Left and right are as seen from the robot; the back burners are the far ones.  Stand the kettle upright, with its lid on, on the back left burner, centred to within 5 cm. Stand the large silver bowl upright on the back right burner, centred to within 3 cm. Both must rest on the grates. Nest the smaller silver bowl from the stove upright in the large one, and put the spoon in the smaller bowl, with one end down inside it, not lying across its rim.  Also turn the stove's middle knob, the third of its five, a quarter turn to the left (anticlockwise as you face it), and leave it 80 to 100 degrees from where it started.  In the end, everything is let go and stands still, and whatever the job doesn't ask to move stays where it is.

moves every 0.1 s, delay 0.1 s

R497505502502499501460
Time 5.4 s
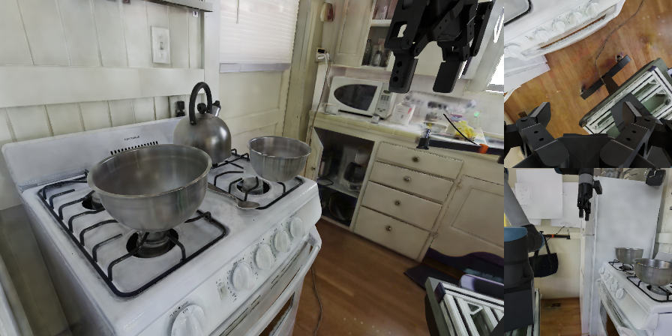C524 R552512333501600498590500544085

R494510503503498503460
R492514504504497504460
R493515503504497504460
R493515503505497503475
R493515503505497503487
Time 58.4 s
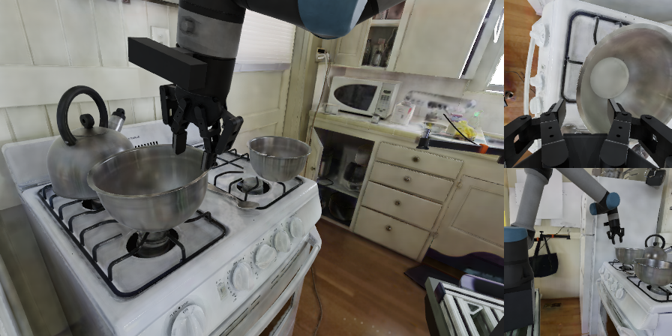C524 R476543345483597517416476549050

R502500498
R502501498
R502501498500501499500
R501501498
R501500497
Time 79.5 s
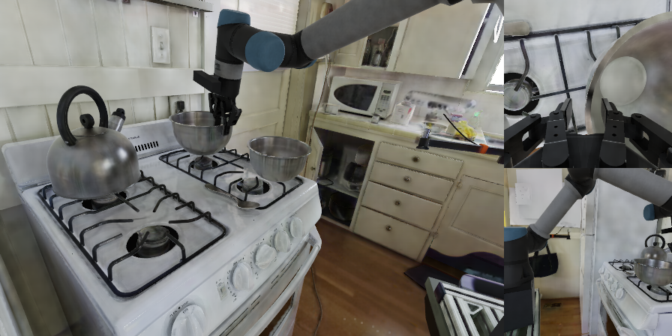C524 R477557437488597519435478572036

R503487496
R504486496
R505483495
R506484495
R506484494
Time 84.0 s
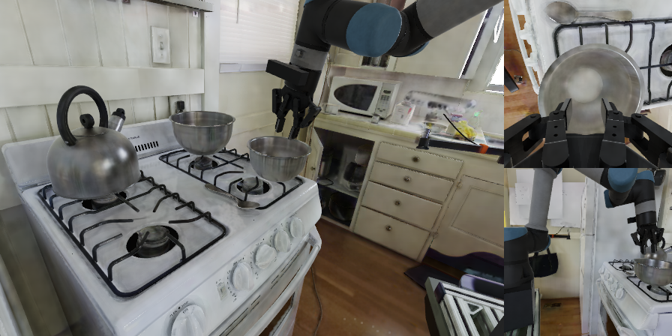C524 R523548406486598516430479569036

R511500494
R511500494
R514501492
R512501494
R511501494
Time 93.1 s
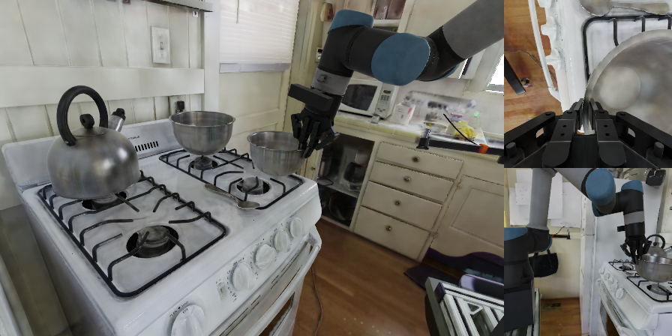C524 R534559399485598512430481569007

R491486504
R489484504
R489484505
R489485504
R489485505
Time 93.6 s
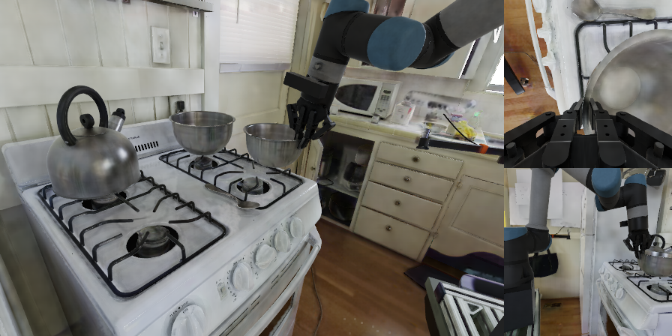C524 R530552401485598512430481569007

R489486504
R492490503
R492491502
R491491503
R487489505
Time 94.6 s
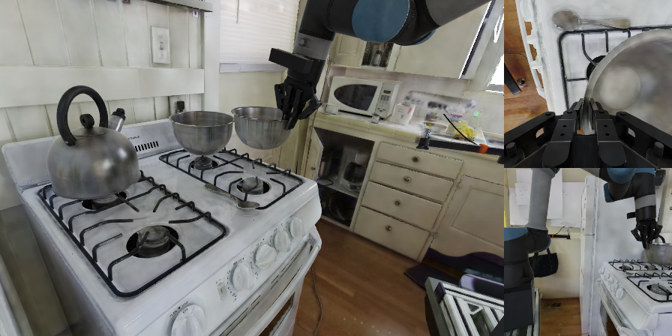C524 R522542405485598513430480568007

R488490505
R487491506
R487492507
R487492507
R487491506
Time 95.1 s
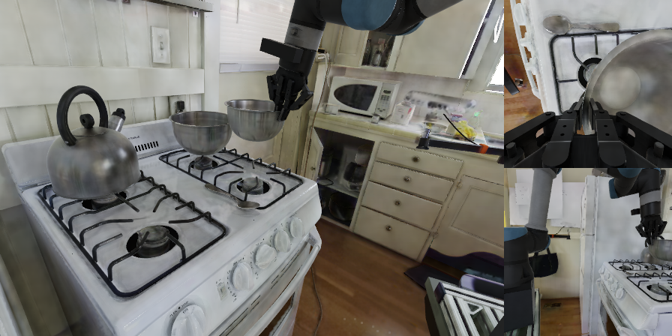C524 R517538408485598513430480568007

R486491506
R486491506500499499493
R487492506
R487493507
R487495508
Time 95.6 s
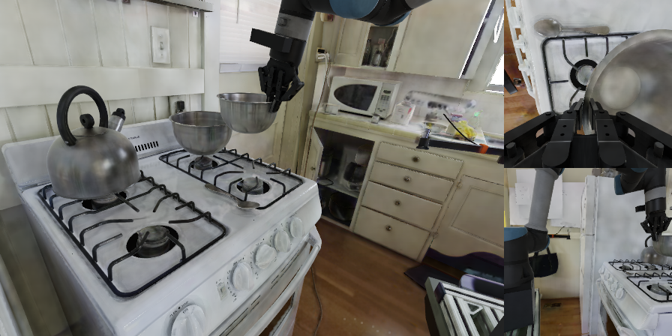C524 R512534411485598513429481568007

R486495509
R486495509
R486495508
R486495508
R486495508
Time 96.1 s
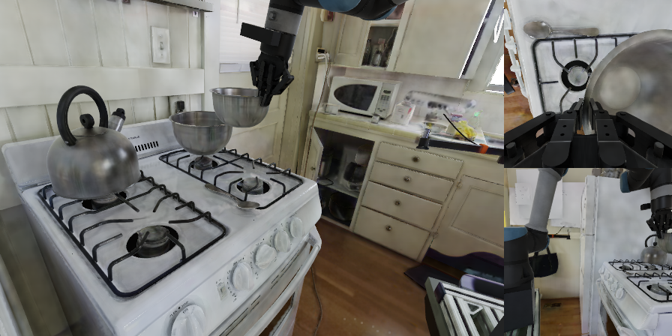C524 R506531415485598513429481568007

R486495509499500499493
R487497509
R487499510
R486500510
R486499510
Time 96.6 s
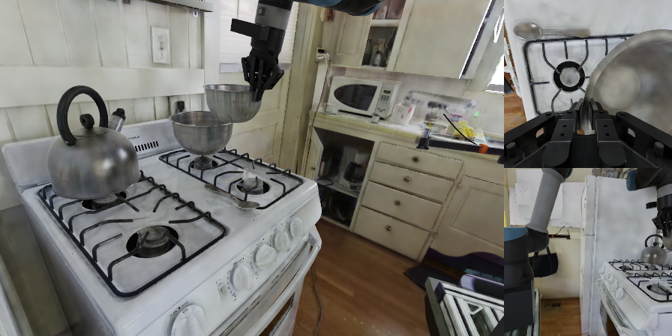C524 R501529419486598512429482568007

R486499510499499499493
R486499510
R486499510
R487499509
R487500510
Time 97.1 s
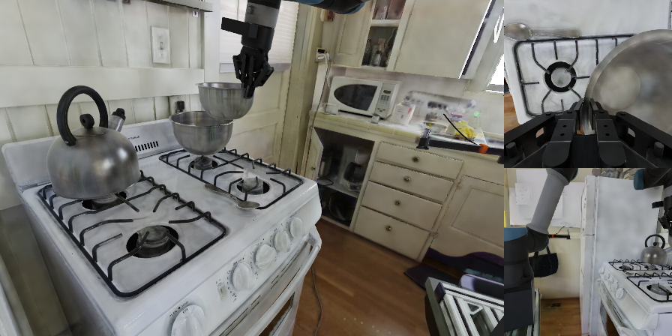C524 R495528424487599511429483568007

R486501510500500499493
R486501511
R486500510499500499493
R487501510
R486501510
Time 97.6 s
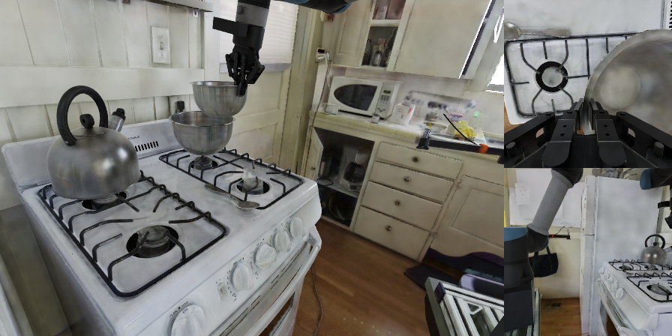C524 R489528430488599510429484568007

R486501510499499499493
R486501510
R487503510499500498493
R487505510
R487506510499500498493
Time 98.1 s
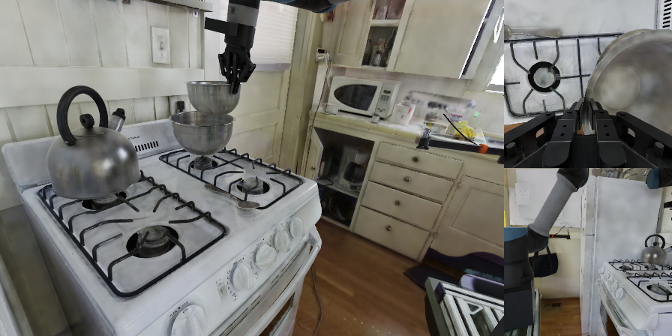C524 R484528434489599509429486569007

R487507509498499498493
R487507509
R487507509498500498493
R487506509
R489509507498500498493
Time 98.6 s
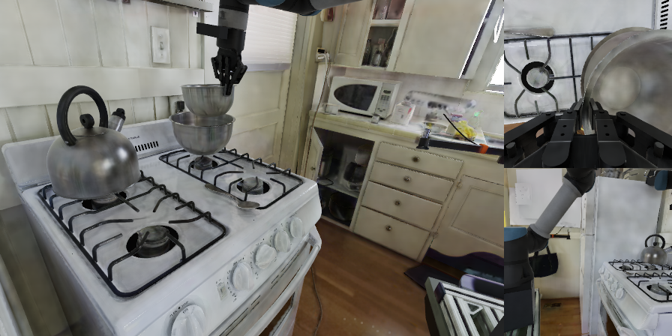C524 R479530439492599507428489569007

R492513505498499498493
R494514503497499497493
R494513502498499497493
R494512502498500497493
R495511502
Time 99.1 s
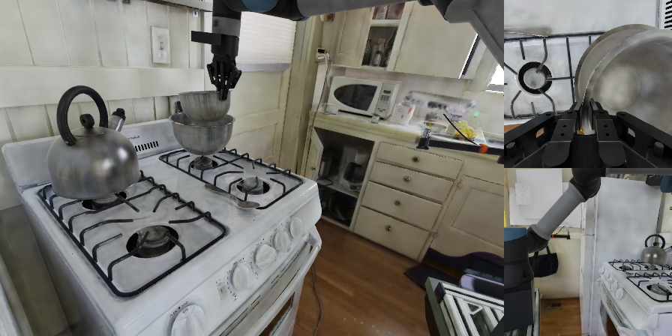C524 R477535442495600504428494569007

R495510502498500498493
R496509501
R496507500
R497507499499499499493
R497508499
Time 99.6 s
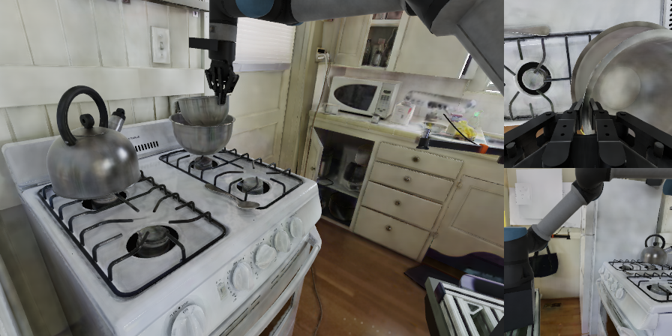C524 R476538443497600502428497569007

R497509500498500498493
R498508499
R498507499
R498506499
R497504499499499499493
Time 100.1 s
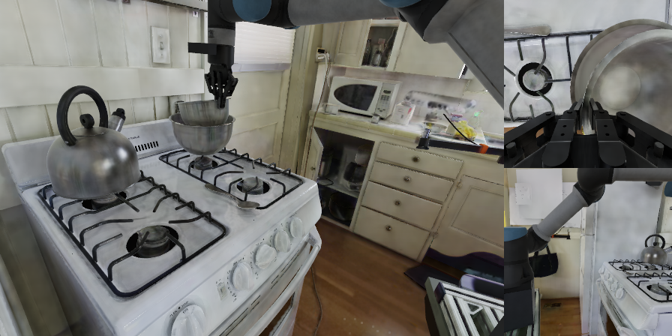C524 R475540443499600500428499570007

R498505499
R498505499
R498505499
R498504499
R498505499499500499493
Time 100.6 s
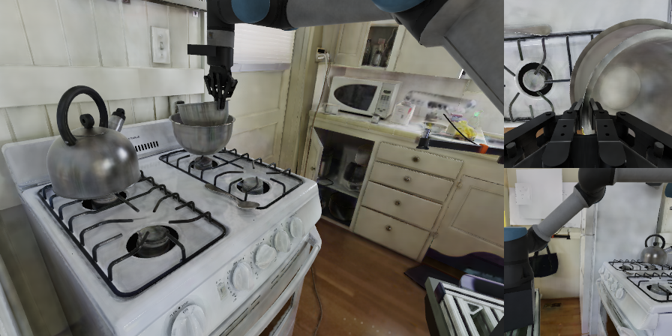C524 R475542443500600499428500569007

R498505499
R498505499
R498505499
R498506499
R498506499499499499493
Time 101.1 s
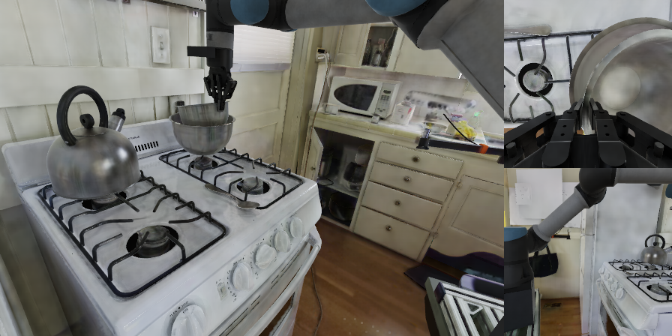C524 R475543443500600498428501570007

R498505499
R498504499
R498503499
R498503499
R498503499
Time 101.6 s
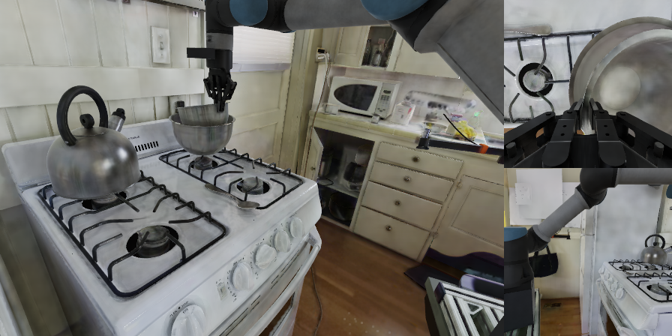C524 R475544443501600497428503569007

R499502499
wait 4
R499505501
R499509501501500499493
R498511501
R499510500
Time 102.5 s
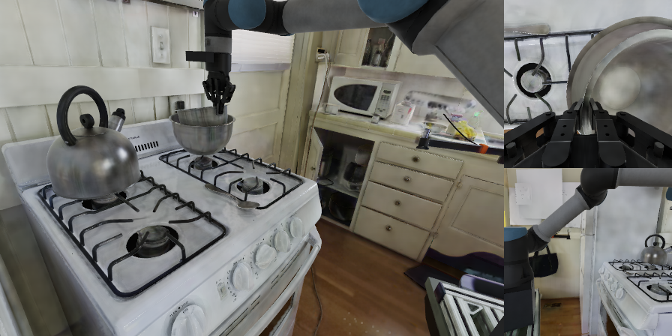C524 R474546443502600498428503569007

R499509501
R499508501
R499508501501500499493
R499507500
R500507500
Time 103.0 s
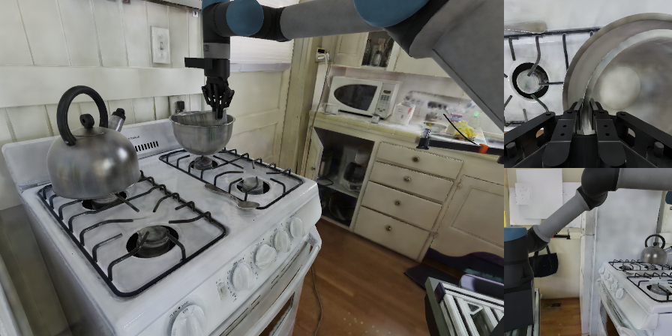C524 R474549444502600499427503569007

R500506500
R500506500
R500505500
R500505500
R500505500
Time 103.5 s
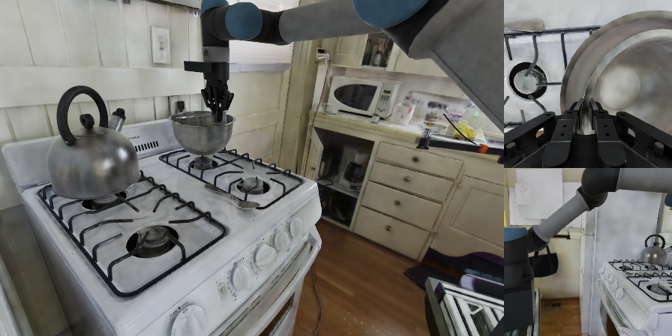C524 R474551444503600499427502569007

R500505500
R500504500
R500504500
R500504500
R500504500
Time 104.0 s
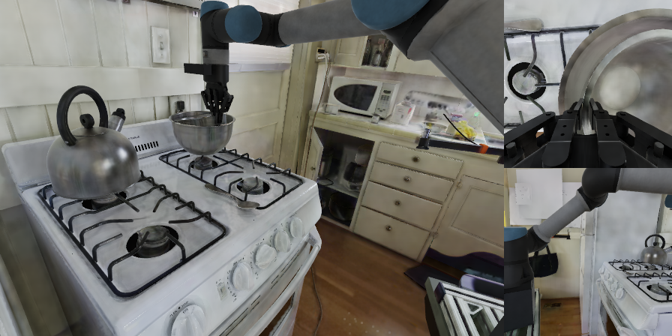C524 R473553444503600499427503569007

R500504500
R500504499
R500504499
R500504499
R500504500
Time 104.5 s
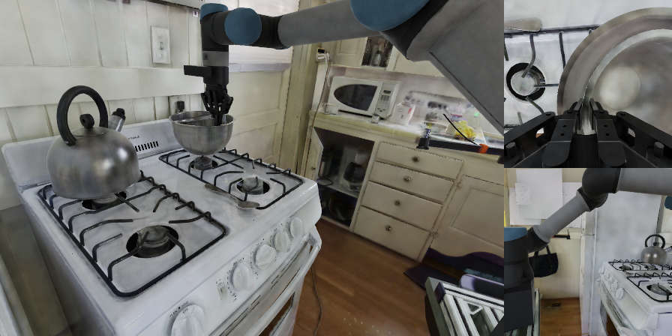C524 R473554444503600499427503569007

R500504500
R501503500
R501502499
hold
hold
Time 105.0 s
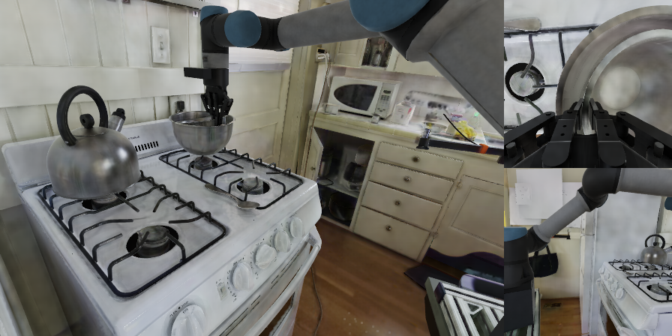C524 R473555444503600499427503569007

hold
hold
R500499500501500500514
R500499501501500500510
R500498501500500500510
R500498500
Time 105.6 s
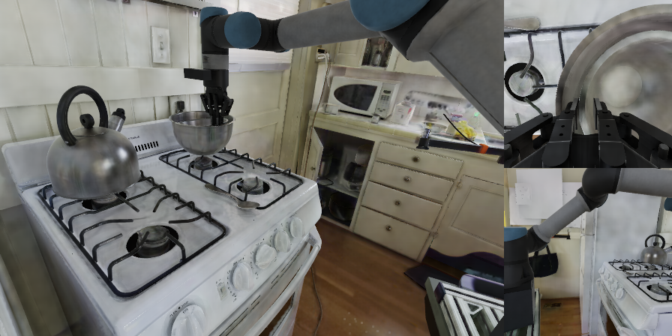C524 R473556444503600500427502569017

hold
hold
hold
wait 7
R500494500
R500488500
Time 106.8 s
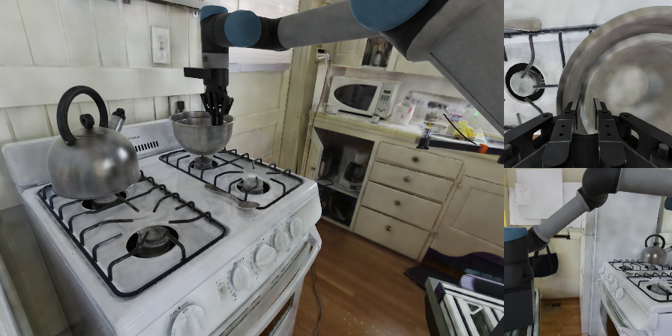C524 R473555444503600499427503569017

R500484500
R500483500
R500485500
R500483498501502500500
R501482496501505500500
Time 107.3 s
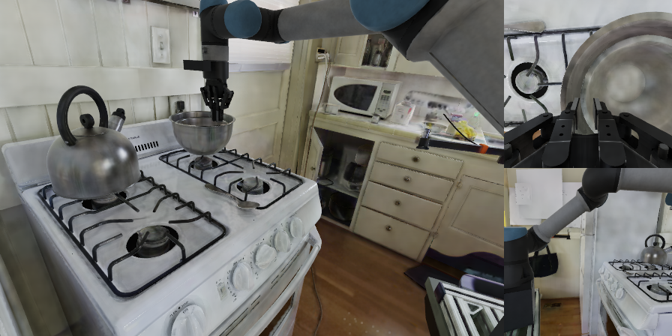C524 R473550444503600499428503569017

R501479494501507500500
R500480492501507501500
R499485494501504501500
R499490490501507501500
R500494486501511500500
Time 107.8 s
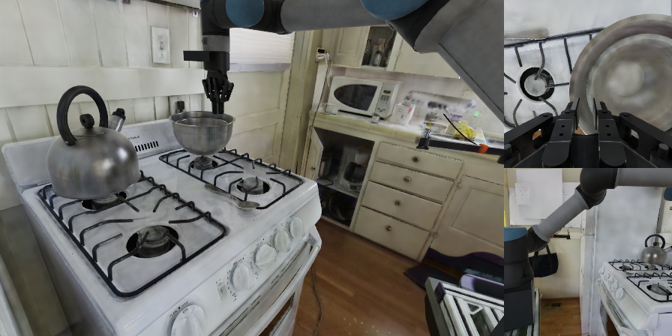C524 R474545442503600499434503575017

R501495483501514500500
R501497484501514501500
R500499484501514501500
R500499483500514501500
R500499482500514501500
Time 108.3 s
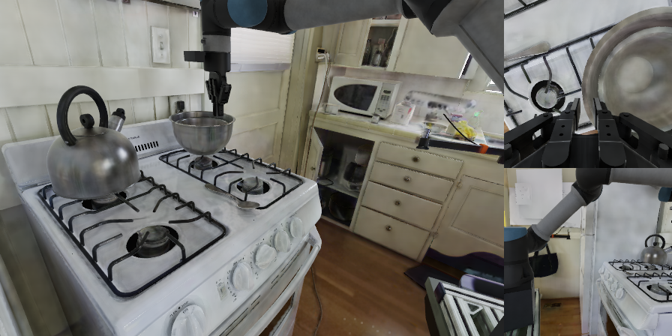C524 R475545436503600499451502587017

R501500482501514501500
R500500483501514501500
R500500483501514500500
R500501483501514501500
R501502483501514501500
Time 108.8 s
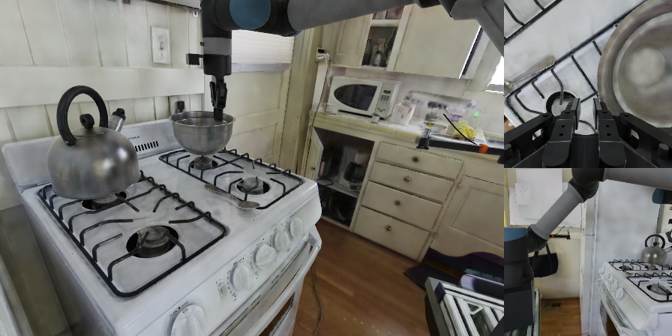C524 R476547429503600499472502596017

R501502483501513501500
R500502483500513500500
R500503483501514500500
R500501489501509501500
R500502488501509501500
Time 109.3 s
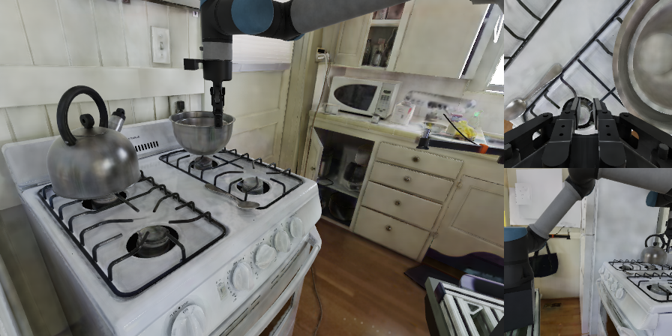C524 R477550422502600499493502600017

R500502487501509501500
R501505484501513501500
R500502488501509501500
R500503488500509501500
R500504488500510500500
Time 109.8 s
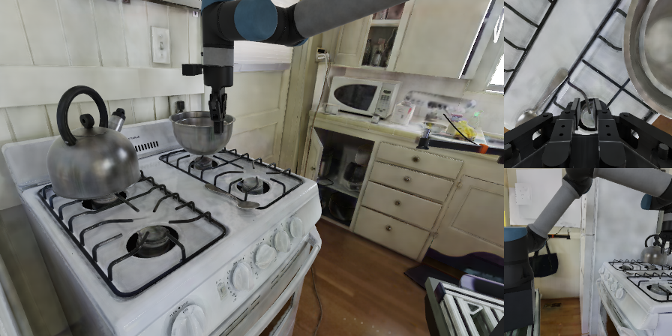C524 R478553417501600499509501600017

R501506485500513500500
R500504488501510501500
R500504487501509501500
R500506487501510501500
R500507485501512500500
